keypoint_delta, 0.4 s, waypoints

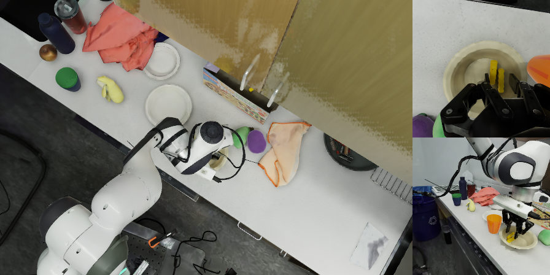R -23 1422 240, -11 99 1, -88 -10 46, 42. Camera 1460, 0 98 20, 100 0 0

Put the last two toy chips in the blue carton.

R502507501497500511505499506
